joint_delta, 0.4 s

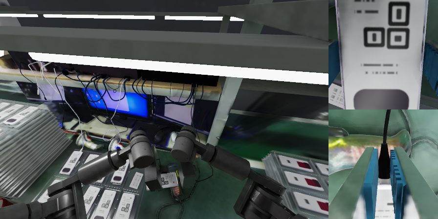R joints 154 -108 26 61 51 -105 -30, 350 -80 126, 0 -1 -100, -99 -13 0, 9. L joints -125 -107 153 -82 -27 99 10, 344 22 126, 3 -19 -98, -99 -14 0, 62. Torso joints 166. Base. Camera 57 0 741, 80 0 -60, 0 -100 0

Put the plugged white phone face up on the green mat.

R499495502498499509499491 L504504497491500498502488 B500500500
